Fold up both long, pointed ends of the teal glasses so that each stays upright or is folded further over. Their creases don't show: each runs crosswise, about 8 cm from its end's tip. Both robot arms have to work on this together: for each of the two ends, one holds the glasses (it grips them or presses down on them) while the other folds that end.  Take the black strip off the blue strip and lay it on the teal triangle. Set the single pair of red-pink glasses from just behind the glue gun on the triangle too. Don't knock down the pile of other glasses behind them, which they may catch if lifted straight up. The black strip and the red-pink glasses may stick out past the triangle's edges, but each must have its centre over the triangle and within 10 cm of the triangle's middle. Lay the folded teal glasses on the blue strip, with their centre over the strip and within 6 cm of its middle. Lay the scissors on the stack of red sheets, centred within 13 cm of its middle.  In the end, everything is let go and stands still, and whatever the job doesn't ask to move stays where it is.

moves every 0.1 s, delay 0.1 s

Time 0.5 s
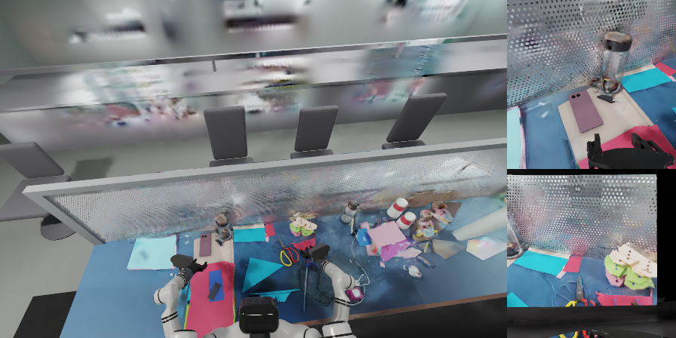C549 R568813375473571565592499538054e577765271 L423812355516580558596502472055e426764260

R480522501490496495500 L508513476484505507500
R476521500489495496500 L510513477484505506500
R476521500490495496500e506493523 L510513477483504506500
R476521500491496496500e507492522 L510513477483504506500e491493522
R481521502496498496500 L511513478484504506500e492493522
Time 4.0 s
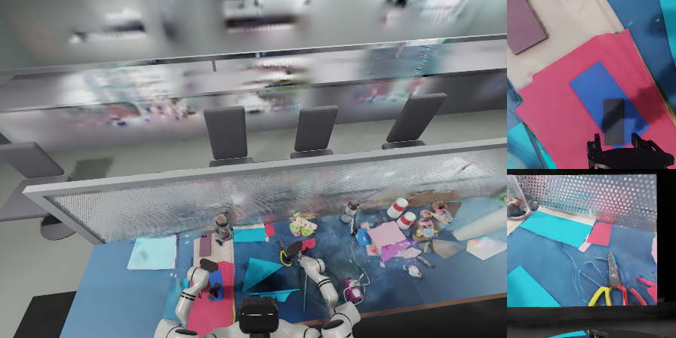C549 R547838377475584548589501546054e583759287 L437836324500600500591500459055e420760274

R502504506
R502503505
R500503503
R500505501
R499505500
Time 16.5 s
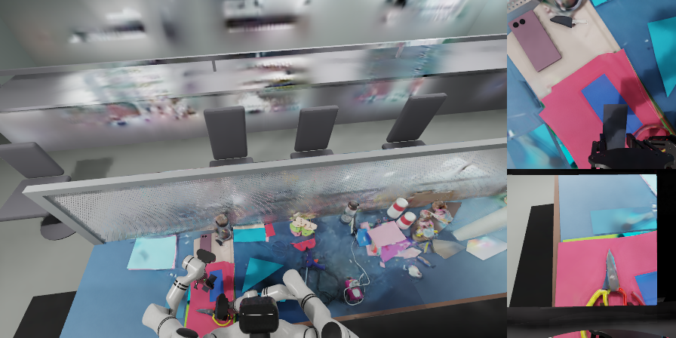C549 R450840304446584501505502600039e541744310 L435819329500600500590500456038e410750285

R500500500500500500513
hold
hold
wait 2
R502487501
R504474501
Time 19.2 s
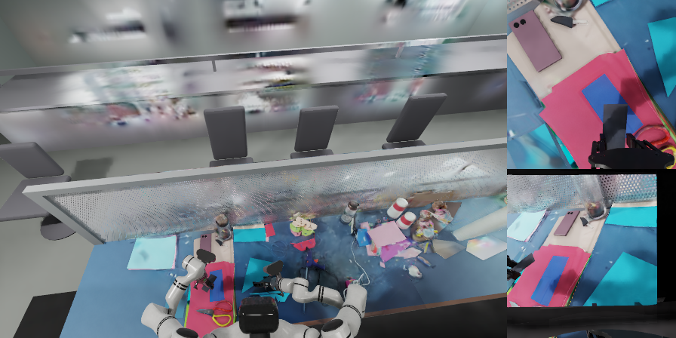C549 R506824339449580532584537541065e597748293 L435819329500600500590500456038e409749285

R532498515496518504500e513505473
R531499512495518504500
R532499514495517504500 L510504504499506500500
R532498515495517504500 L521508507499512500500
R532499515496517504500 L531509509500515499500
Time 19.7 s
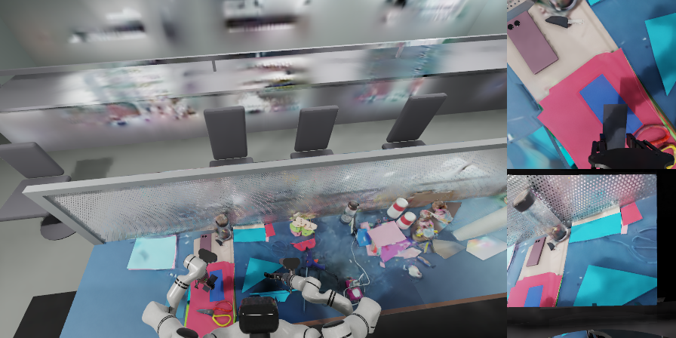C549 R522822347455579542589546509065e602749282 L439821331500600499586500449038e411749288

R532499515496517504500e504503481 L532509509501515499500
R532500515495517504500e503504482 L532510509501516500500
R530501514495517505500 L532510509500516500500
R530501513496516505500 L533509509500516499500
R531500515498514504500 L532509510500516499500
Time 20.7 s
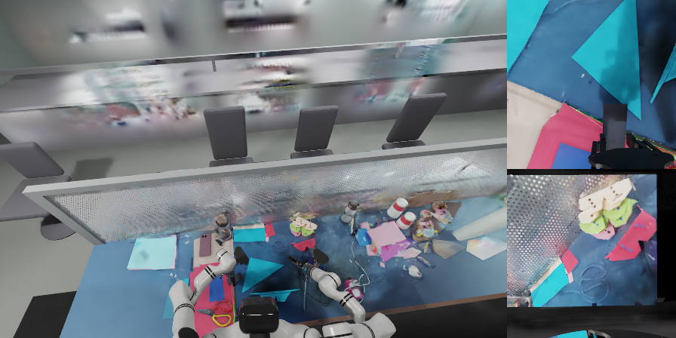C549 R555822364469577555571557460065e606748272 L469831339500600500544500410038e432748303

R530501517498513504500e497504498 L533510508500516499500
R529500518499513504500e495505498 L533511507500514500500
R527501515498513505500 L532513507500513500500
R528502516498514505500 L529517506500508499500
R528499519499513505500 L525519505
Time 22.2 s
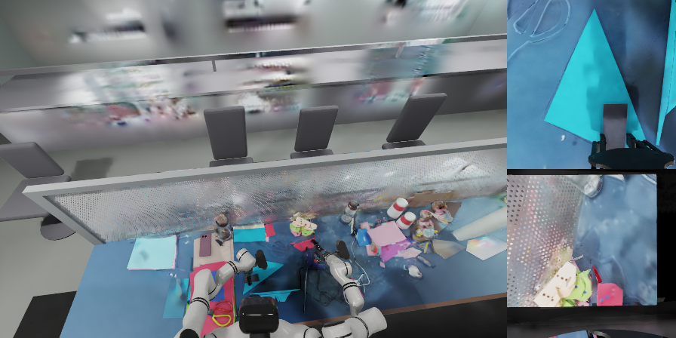C549 R586827385488577563530563429065e601751281 L488843344501600499522499402038e451743310

R496506506500502501500 L498500501
R497504506 L499501499
R498504506501502501500
R498504506
R497505505500502501500
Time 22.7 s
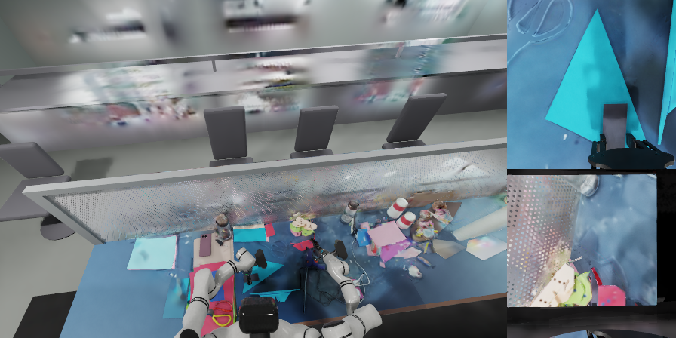C549 R585830387489577563528563428065e598752283 L487843344500600499522499403038e450743310

R497503504 Le498494505
R497501502 Le498494505
hold
hold
L499501498
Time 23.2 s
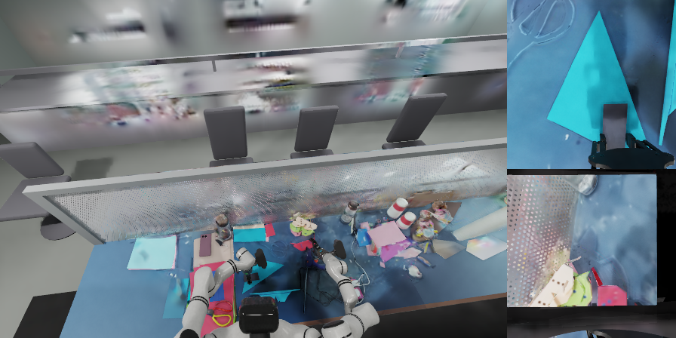C549 R585831388490577563526564427065e597753284 L487843344500600500523500403038e450741311

L500501498
hold
hold
hold
hold
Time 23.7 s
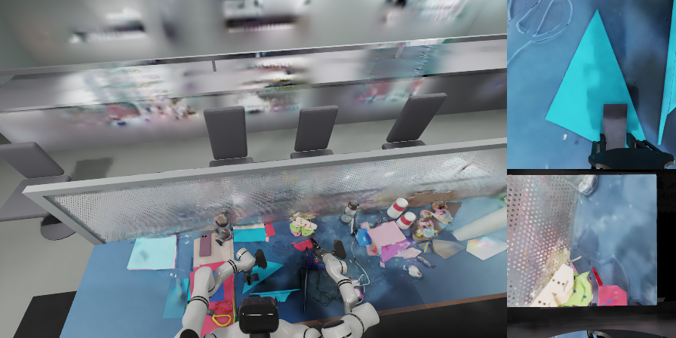C549 R585831389490577563526564427065e597753284 L487843344500600499522499403038e450741311

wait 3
R502501502
R503502504
R502501504
R502501505
R504502505500501500500
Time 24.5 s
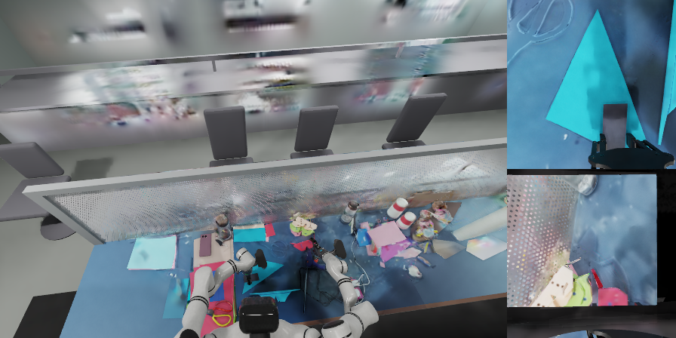C549 R586832390490577563526564427065e596752286 L487843344500600500522499403038e450741311

R503501504
R502501505
R502503505
R501501504
R501502504500501501500
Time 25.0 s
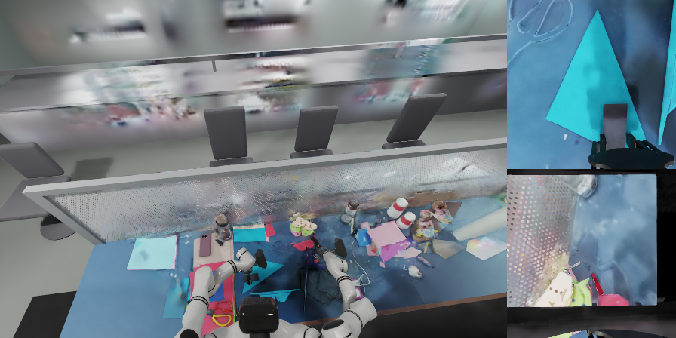C549 R587834392491577563525563427065e596752288 L487843344500600500522500403038e450741311

R501503505
R500502504
R498502505
R499504505
R499503504
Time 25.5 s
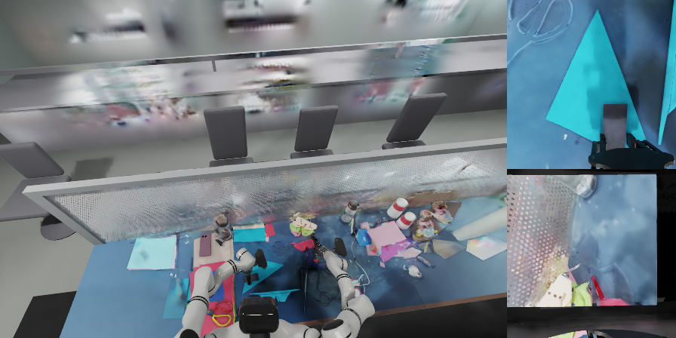C549 R588836394491577563525563427065e594751291 L487843344500600500522500403038e450741311

R498502504
R498504505
R497503504
R497500502500501500494
R499499501501500500494
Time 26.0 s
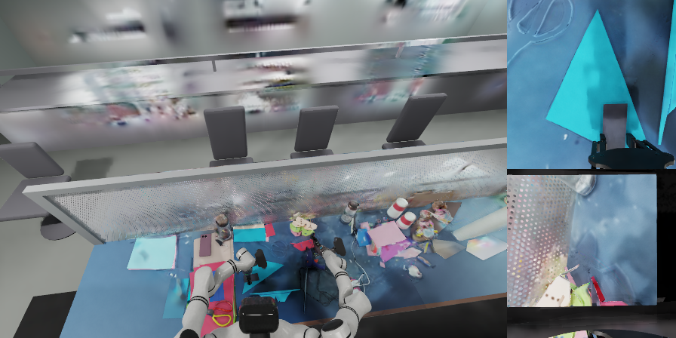C549 R588837395491577563523563426064e592751294 L487843344500600500522500403038e450741311

R499500500501499500487
R500501499500501501487
R500500500499500500489
R500500499500499500491
R500500499500500500494
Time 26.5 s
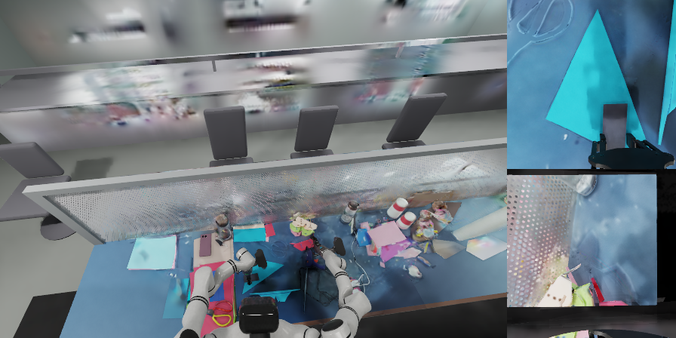C549 R588837395491576564525564427056e592751294 L487843344500600500522500403038e450741311

R501501500500501500494
R499501500500499499504
hold
hold
hold
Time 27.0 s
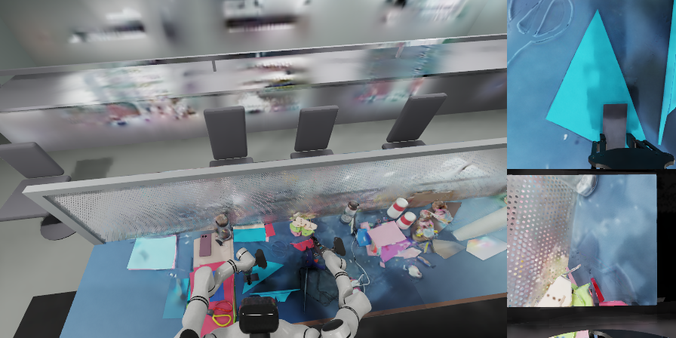C549 R588837395491576564525564427056e593750294 L487843344500600500522500403038e450741311

R500494494492500499500 L500500500500500500515
R501487488485500498500 L500500500500500500515
R507483483488498496500 L500500500500500500510
R508482481493499497500
R509486474496500498500
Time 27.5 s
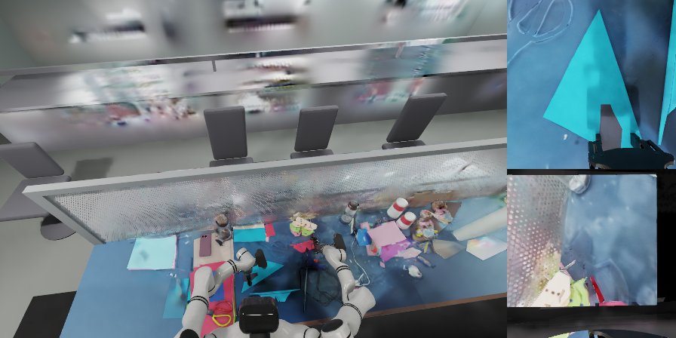C549 R587832389492586550525551418055e597747294 L487843344500600500522500403051e450741311

R510486471
R501489471501499499500
R492491474502497499500 Le499494504
R480495483502495500500 L500488499e492490507
R474498490503494500500 L500475499
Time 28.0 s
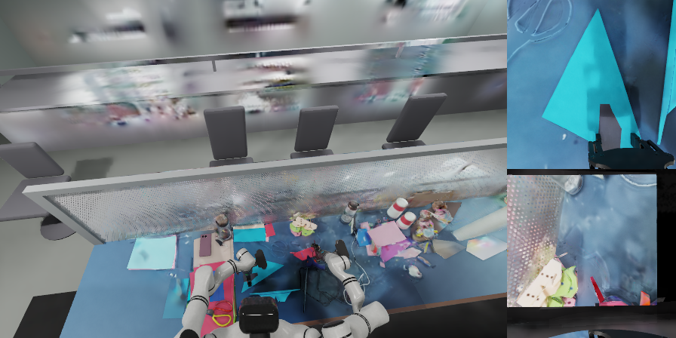C549 R584826377490586551529551419055e603748283 L488842343500600499522499403051e449740312

R468499494503493501500e490513490 L497475490500500501514
R467499494503494501500e488514491 L495479481500500501514
R467499495503494501500 L494483475499500501509
R466500494503493501500 L493484474
R468499495504494501500 L494492484
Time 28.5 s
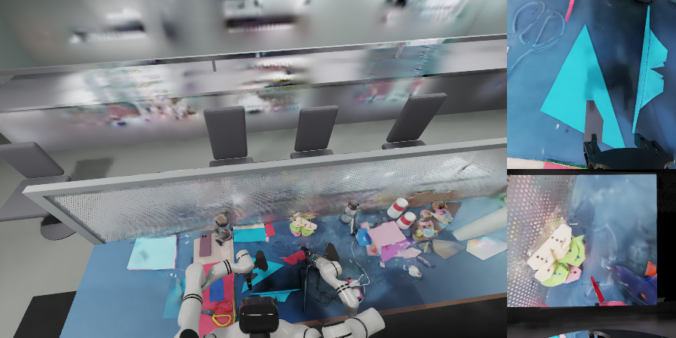C549 R566826373482583553538556426055e599753279 L488829335501600500523500403065e441737314

R467499495504494501500 L495500493
R467501495503494501500 L496502497
R467501496502494501500 L498502496
R467502496502494501500 L498502496
R466501497502494501500e482511497 L498502496
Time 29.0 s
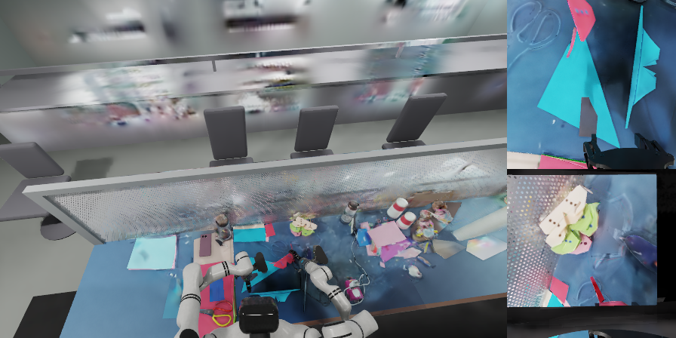C549 R551827370476581554545559433055e594757277 L487829334500600500523500403065e439737314

R466502496502494501500e481512496 L499501498
R466503495502494502500
R466504495502494502500
R468504496502495501500
R468504496503494501500
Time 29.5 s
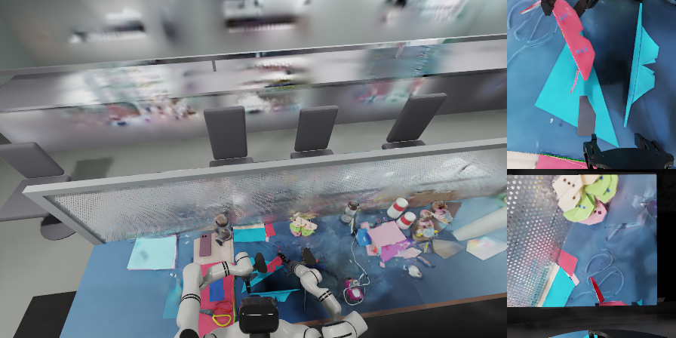C549 R532829367468578553551562440055e586761277 L487829333500600499523499403065e439737314

R472504497503494501500
R481503498502496501500
R486505500
R489507500e497500506
R490507499e498499507
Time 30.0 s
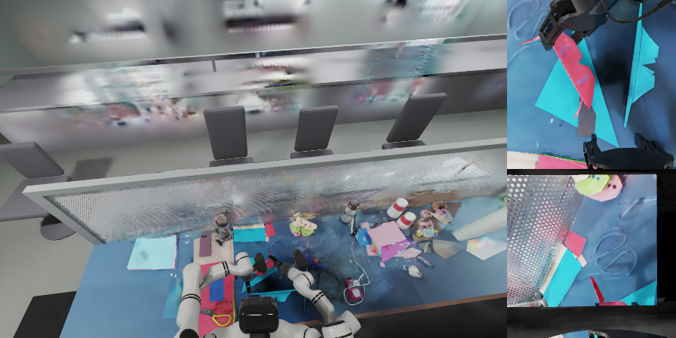C549 R521833365463577553553564445055e582763277 L487829333500600499523499403065e439736314

R494504502
R497504502
R494503501
R497504501
R498505501e503497507
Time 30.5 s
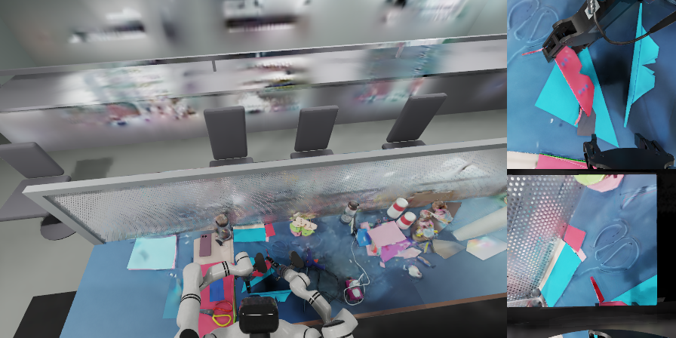C549 R518835365463576553554564445055e580763278 L487829333500600499523499403065e439736314

R499506502e505496509
R503503504
R503501503
R502500502
R502500502
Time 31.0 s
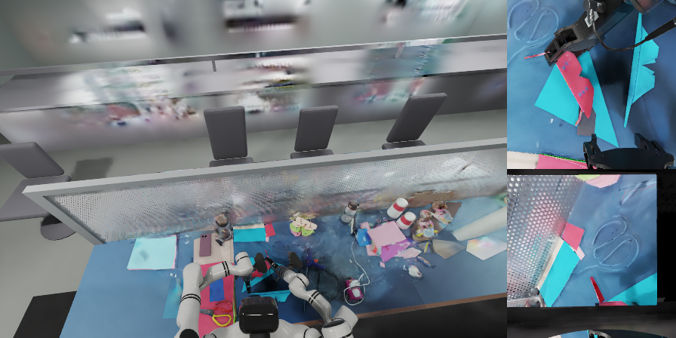C549 R517837365463576553554564445055e581762280 L487829333500600499523499403065e439736314

R502500502
R502500502
R502499501
R501500501
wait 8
R500499500500500500514
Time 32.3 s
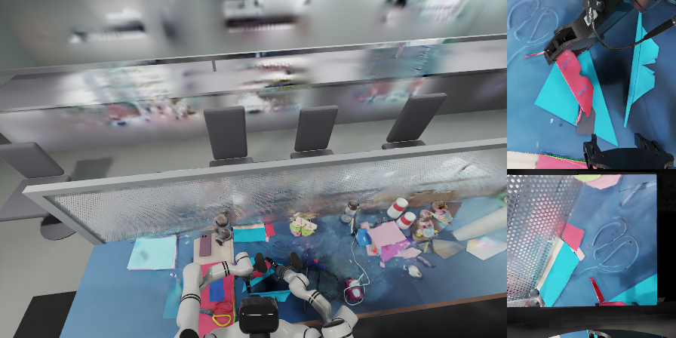C549 R518837365463576553554564446055e581762280 L487829333500600499523499403065e439736314

R500499500500500500511
R500499500500500500508
hold
hold
hold
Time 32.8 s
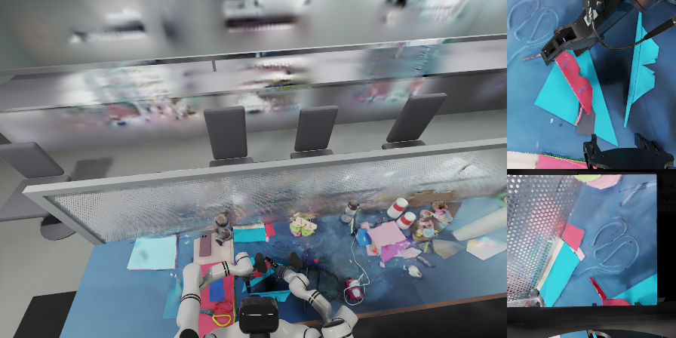C549 R518837365463576553554564446065e583761280 L487829333500600499523499403065e439736314

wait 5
R505490493
R510480486
R515478486499497500494
R517480489499493501494
R519480495499487502487 L512501497501502497500
R519480498499483504487 L524502494501503495500
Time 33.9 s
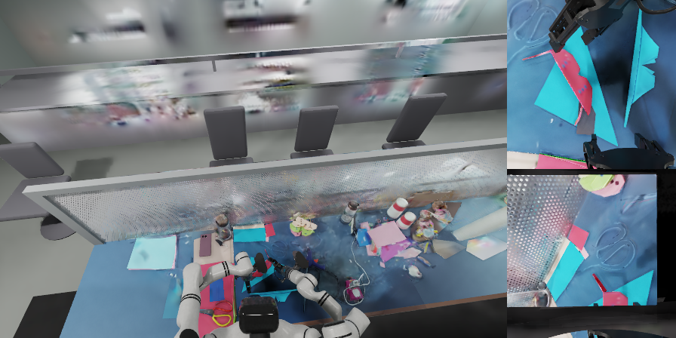C549 R523826359455576548558565451057e594755280 L488829334501600500522500402065e439737314

R522478503500483504487 L532504490501504494500
R524478505499484504487 L533504490501504494500
R523477506499484505487 L534503490501505493500
R520475504498484506487 L534503490501505493500
R510485501497492505487 L534503489501504494500
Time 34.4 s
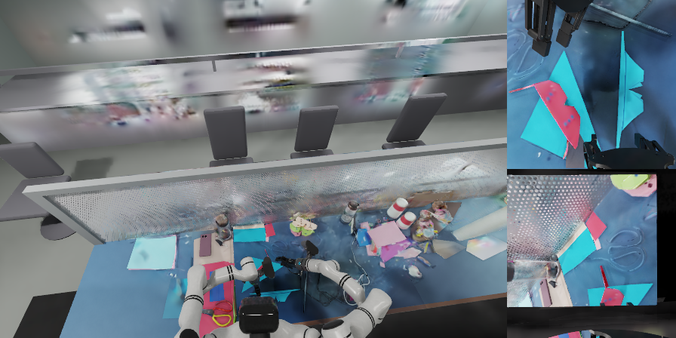C549 R532816360438572532566569472036e608738290 L502830330511599502516500401065e443739312

R501495499498498503487 L534503489500504494500
R498501498499500501487 L534504490500505493500
R499500500500500500487 L534504490501505493500
R499501500500500500489 L521503493501503496500e507497502
R499501500500500500491 L518505493e511495503
